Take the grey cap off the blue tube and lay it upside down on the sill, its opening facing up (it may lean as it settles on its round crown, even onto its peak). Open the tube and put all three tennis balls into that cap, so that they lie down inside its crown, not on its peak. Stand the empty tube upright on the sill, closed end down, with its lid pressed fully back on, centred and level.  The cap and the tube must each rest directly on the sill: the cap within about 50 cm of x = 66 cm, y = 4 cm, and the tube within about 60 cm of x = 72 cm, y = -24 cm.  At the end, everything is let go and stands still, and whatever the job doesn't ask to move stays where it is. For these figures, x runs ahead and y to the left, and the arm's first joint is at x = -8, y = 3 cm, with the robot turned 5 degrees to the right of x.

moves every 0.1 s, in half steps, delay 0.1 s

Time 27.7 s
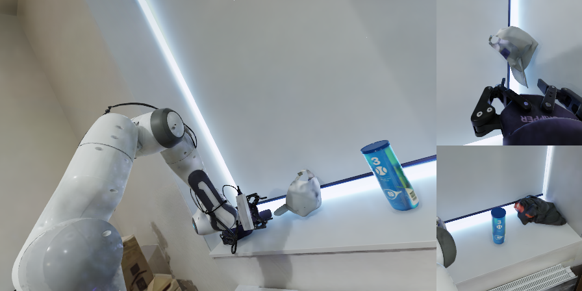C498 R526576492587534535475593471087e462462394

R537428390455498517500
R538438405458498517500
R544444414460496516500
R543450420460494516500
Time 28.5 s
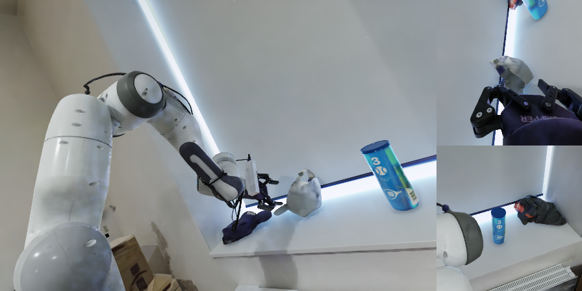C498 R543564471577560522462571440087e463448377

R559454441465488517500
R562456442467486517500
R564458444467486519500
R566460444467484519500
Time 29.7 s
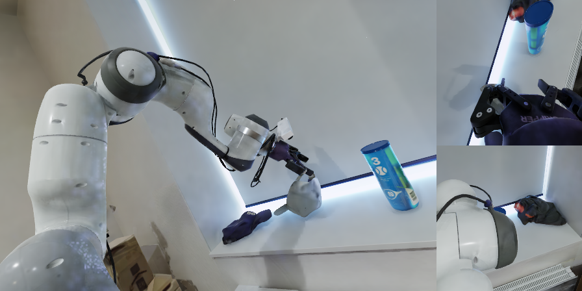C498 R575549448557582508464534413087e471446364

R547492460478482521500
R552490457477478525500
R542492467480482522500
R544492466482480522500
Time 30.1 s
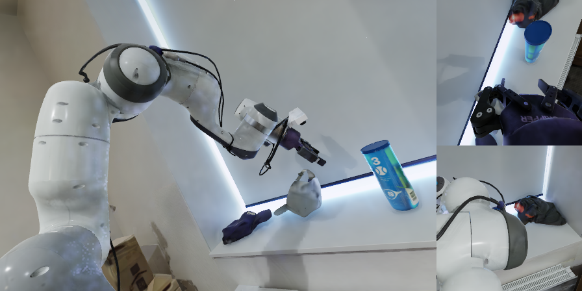C498 R584546440550586505468524408087e475447360

R544494465482478524500
R549492459481476528500
R539496470485480526500
R541496469487478525500
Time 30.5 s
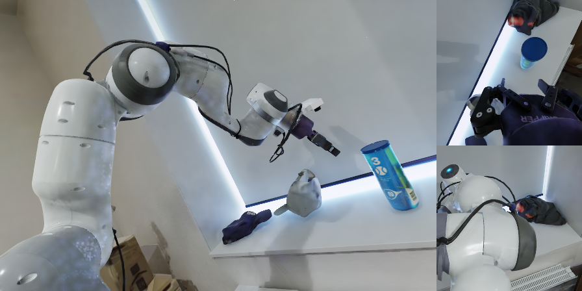C498 R593543433544590501475514404087e479451358

R540498467487476527500
R541498463488474529500
R533498471491478526500
R530500478495480526500
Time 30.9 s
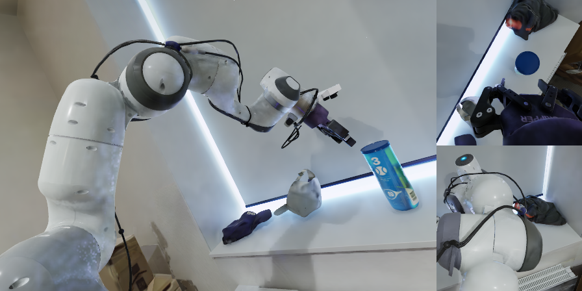C498 R602541424536593499482506402087e485455356

R522502485497480525500
R514502491497480525500
R509502494499482523500
R502502500500484520500
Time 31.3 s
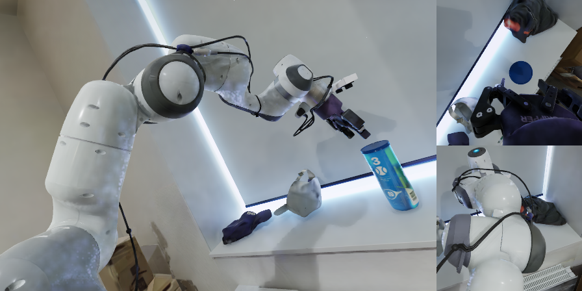C498 R608541419531595498488502401087e489461356

R496502503500486518500
R493502506500486518500
R491502506500488518500
R489502508502488518500
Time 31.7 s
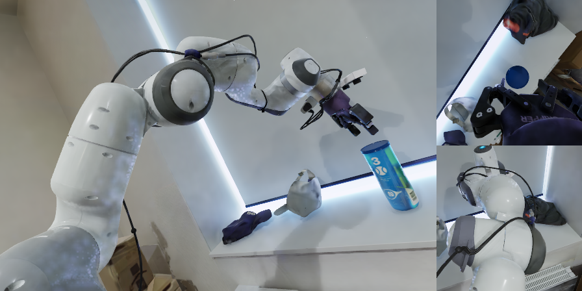C498 R612540416528596497491500400087e492464356

R489502508501488516500
R484504511501488516500
R479504517501490514500
R475504519503490514500
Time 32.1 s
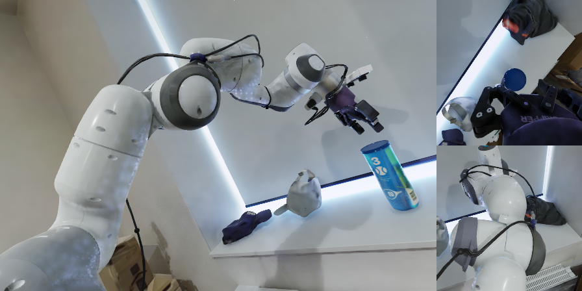C498 R614540415526597497492499400087e493467356

R472504522503490514500
R472502522503492514500
R471502520502492512500
R477502517502494510500
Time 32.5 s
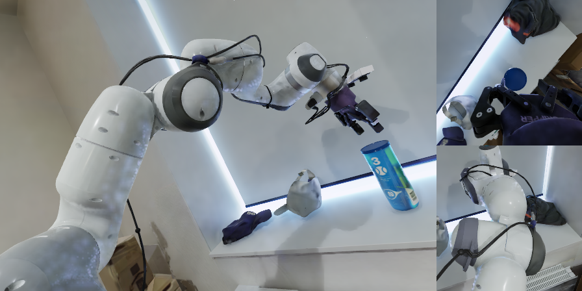C498 R612540416523597499494500400087e494468356

R484502511499496506500
R491502504
hold
hold
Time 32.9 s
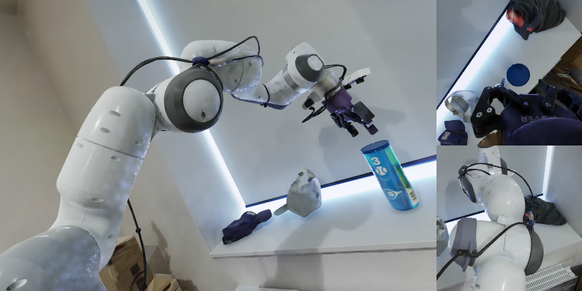C498 R610540418520598499496500400087e494468357

R503500495
R503500495
R501500496
hold
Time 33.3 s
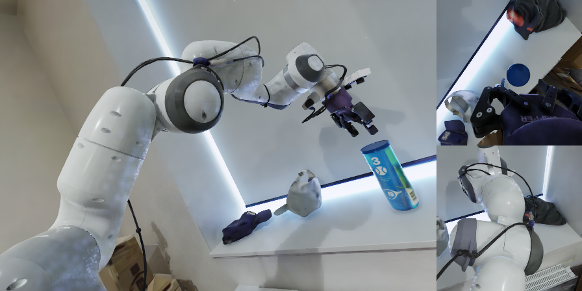C498 R610541418520598499496500400087e494469357

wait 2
R500520500
R500538502
R501542504
R503546505
R507542507
R510536508
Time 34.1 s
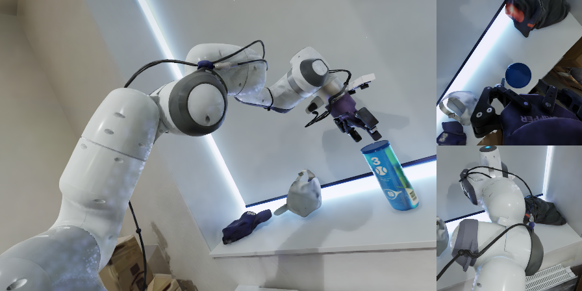C498 R610547417518598499496499400087e495470357

R510526508501500494500
R510520508501500494500
R511518506501500494500
R511518506501500494500
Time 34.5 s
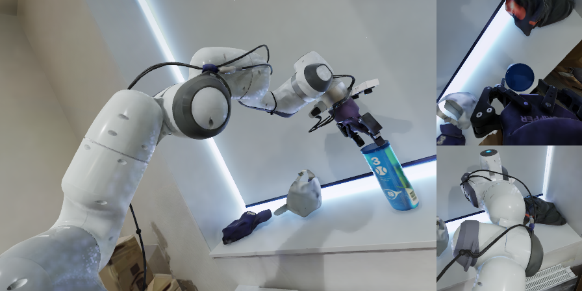C498 R610550417518598499496500400087e496472358

R511516506501500494500
R512516508501500494500
R512516508501498494500
R510512508501498494500
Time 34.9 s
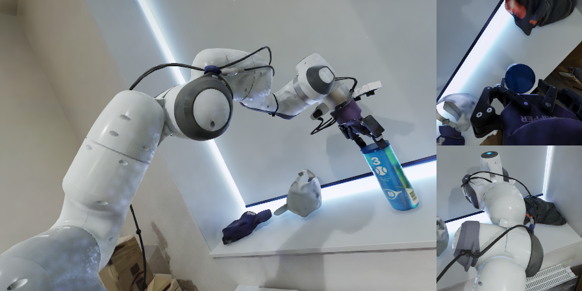C498 R610552417517598499496500400087e496473358

R510510508500498492500
R509506506500498492500
R509504506498500492500
R507502505499500494500
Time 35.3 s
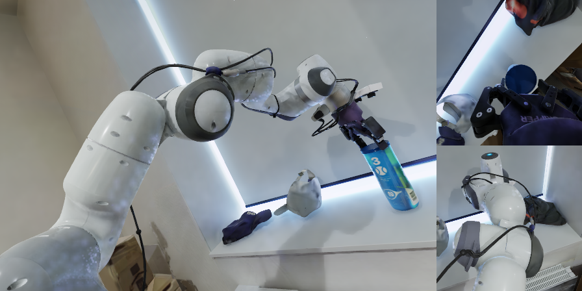C498 R611553417518598500496500400087e497473358

R507502505499500494500
R505502505
R504502501
hold
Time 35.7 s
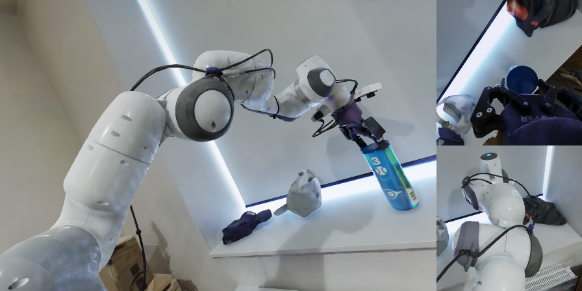C498 R612554418520598500497501400087e496473358

hold
hold
hold
hold
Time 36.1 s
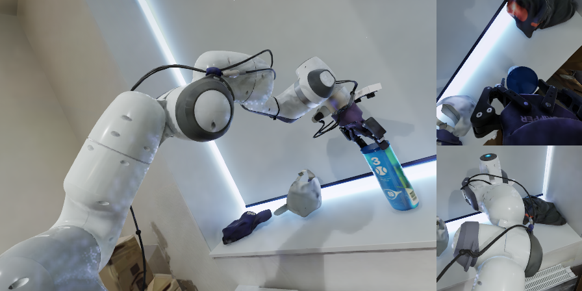C498 R612554418520598499497500400087e496473358

hold
hold
hold
hold
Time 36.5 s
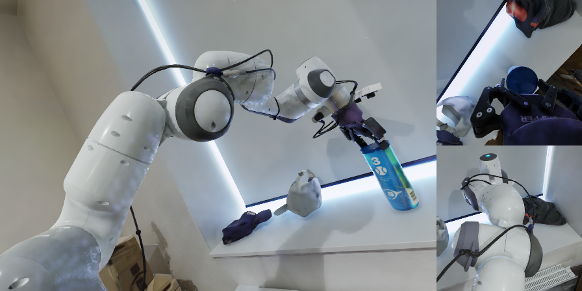C498 R612554418521598499496500400087e496473358

R498508498500498500460
R498516500500498500460
R498516498500498500460
R498514498500500500460
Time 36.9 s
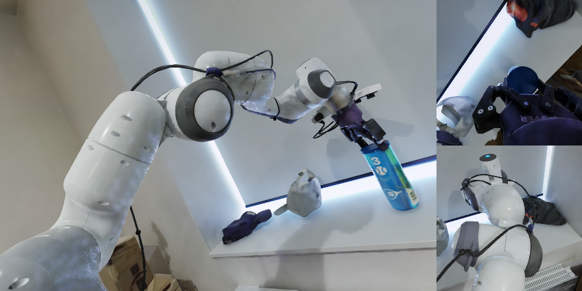C498 R612554418521598499496500400077e496473358

R495514497500500502460
R495514497500500502460
R495514497502500502490
R495514497506500501490
R496514499511500502490
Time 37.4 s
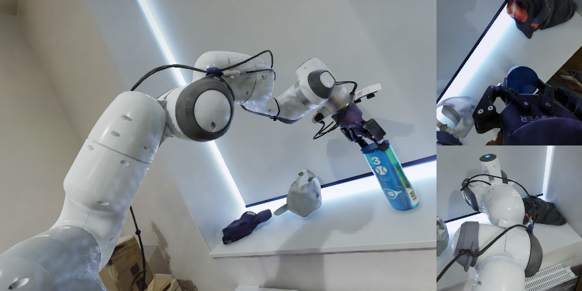C498 R613554419522598500496501400077e496473358

R494514499515500503490
R490512502517500505490
R489512504519500504490
R489512506519498504490
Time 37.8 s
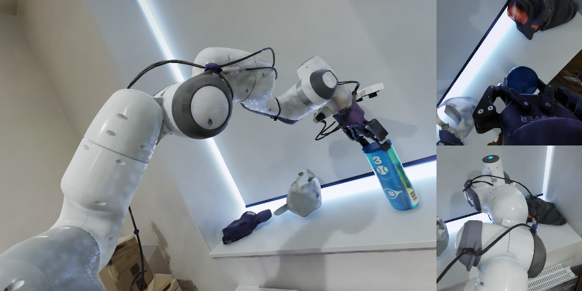C498 R613554418523597504496505400077e496472355

R487510509519498504490
R486510513522496506490
R487508515526496505490
R487506517527496505490
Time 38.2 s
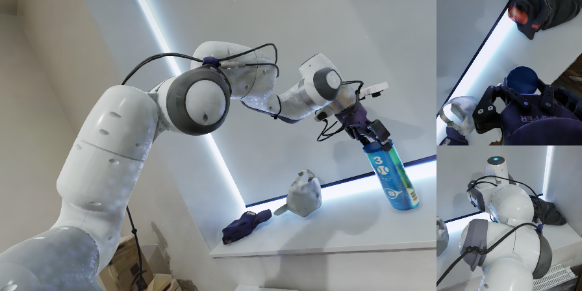C498 R613554417524597511494512401077e496470351

R487506517527494505490
R485502517522494506490
R485498515515494505490
R484488509505494505490
